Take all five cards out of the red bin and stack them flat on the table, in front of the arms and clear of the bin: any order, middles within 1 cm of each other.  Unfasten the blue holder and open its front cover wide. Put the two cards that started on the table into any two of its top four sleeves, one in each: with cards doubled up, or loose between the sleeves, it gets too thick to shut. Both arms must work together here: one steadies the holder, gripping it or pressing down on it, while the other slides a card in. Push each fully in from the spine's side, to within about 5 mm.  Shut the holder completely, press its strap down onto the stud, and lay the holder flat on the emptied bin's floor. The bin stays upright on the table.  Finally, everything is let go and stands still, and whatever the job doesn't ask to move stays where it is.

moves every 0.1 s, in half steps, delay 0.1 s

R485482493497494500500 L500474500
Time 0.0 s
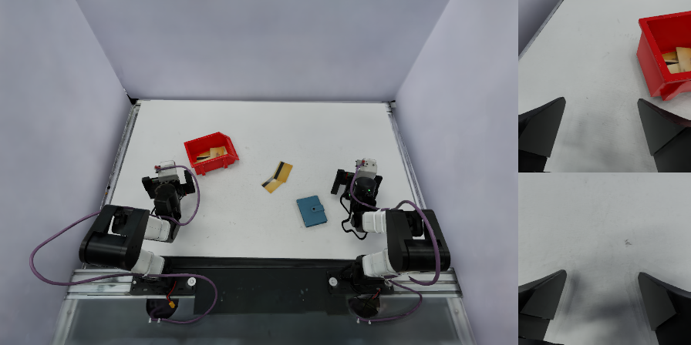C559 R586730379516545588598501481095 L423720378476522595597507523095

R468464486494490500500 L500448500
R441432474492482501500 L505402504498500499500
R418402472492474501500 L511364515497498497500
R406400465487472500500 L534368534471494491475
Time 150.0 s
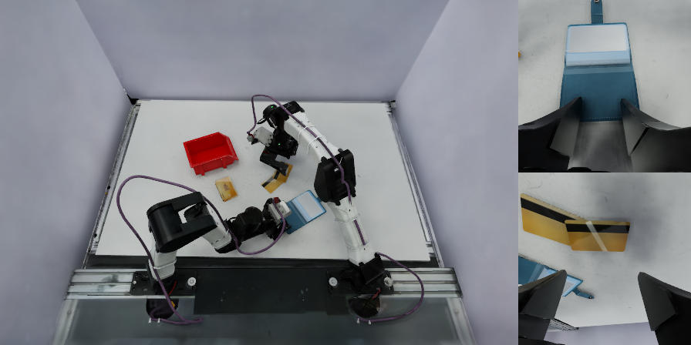C559 R528724393496600501538501593094 L526732344583533545547501412050

L493518496
L493518496
L493518496
L493518496
L493518496
L493518496
L493518496
R495512496 L493518496
R491524492500502500500 L493518496
R491538492 L493518496
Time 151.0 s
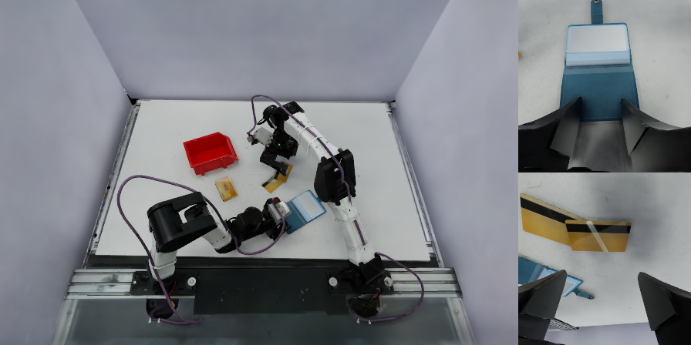C559 R528725392497600499538502593094 L526732344583533545547501412050

R486538501505504504500 L493518496
R487526512510506506500 L493518496
R487510521512506508500 L493518496
R487494521513506509500 L493518496
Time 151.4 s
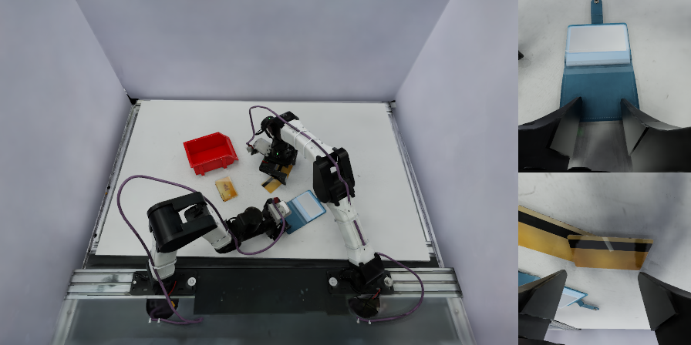C559 R528735389500600495538505592094 L526732344583533545547501412050

R489482519512504508500 L493518496
R491482516510504506500 L493518496
R491480513510502506500 L493518496
R491480513509502508500 L493518496
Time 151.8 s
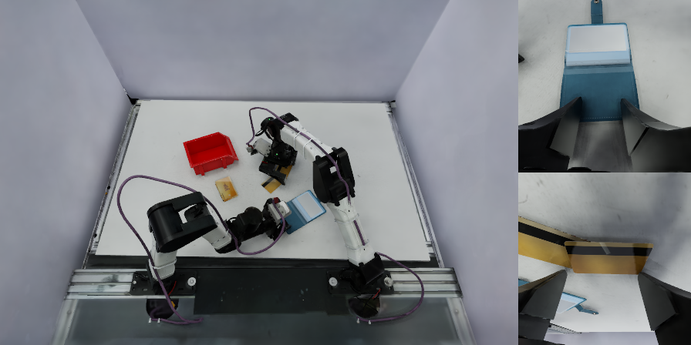C559 R527736390499600497539503592094 L526732344583533545547501412050

R492480512508502506500 L493518496
R492480512508502506500 L493518496
R494480510506502505500 L493518496
R494480508506502505500 L493518496
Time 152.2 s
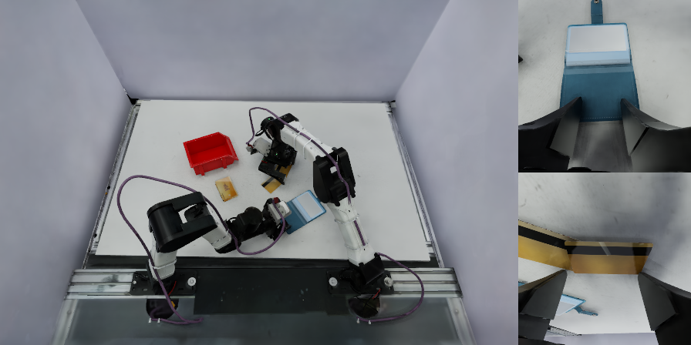C559 R527736391499600499539502592094 L526732344583533545547501412050

R497482503 L493518496
R499482502 L493518496
R501488498 L493518496
R504498498 L493518496
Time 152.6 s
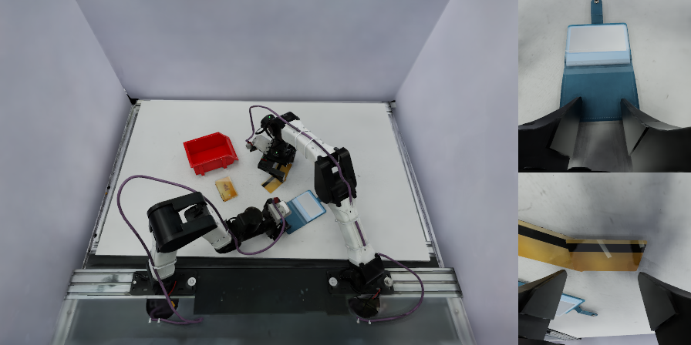C559 R526734392496600502540500592094 L526732344583533545547501412050

R505504497 L493518496
R504506495 L493518496
R504506495 L493518496
R504506495 L493518496
R504504498 L493518496
R504504498 L493518496
R501504498 L493518496
R500504500 L493518496
R500504500 L493518496
R502504501 L493518496
R502504501 L493518496
R500504500 L493518496
R499516504 L493518496
R498526512 L493518496
R501534508 L493518496
R500540503 L493518496
R499540502 L493518496
R500534500 L493518496
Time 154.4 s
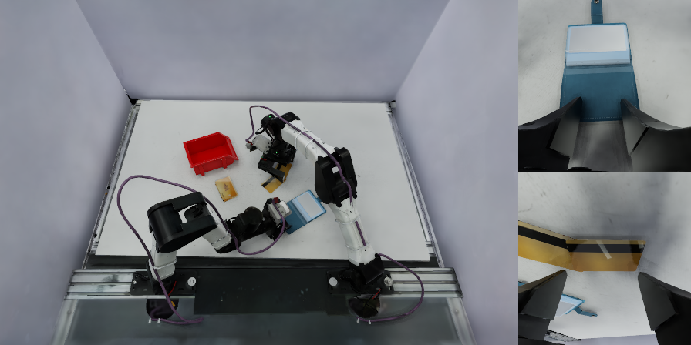C559 R526734392496600502540500592094 L526732344583533545547501412050

R500526503 L493518496
R500524503 L493518496
R500524503 L493518496
R502522501 L493518496
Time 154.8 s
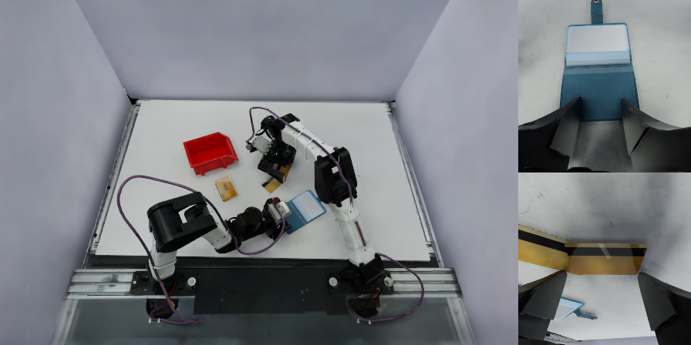C559 R526736392496600502540500592094 L526732344583533545547501412050

R502520501497498497493 L493518496
R500518500497498497493 L493518496
R500514500497498497489 L493518496
R502514501498498499494 L493518496
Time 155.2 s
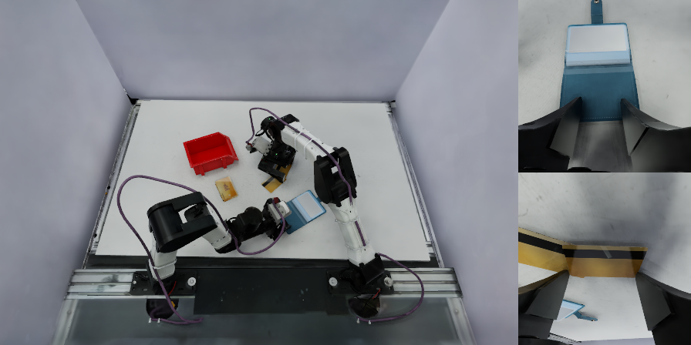C559 R526736392496600501540500592087 L526732344583533545547501412050

R503514503498500499493 L493518496
R502514501498500499494 L493518496
R500494500498498499495 L493518496
R499474502498498499495 L493518496
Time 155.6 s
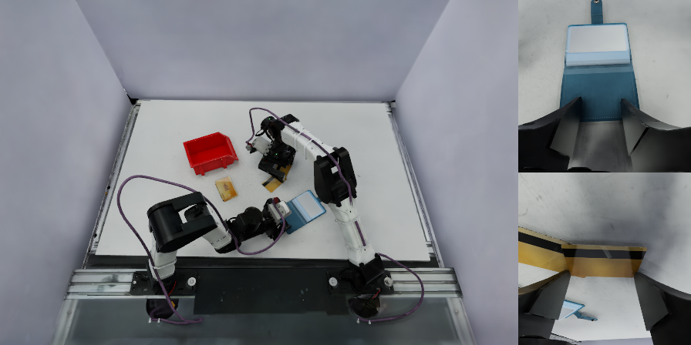C559 R526736392496600501540500592085 L526732344583533545547501412050

R500454503498498499505 L493518496
R500436503 L493518496
R504422493498514499500 L493518496
R507420482497528497500 L493518496
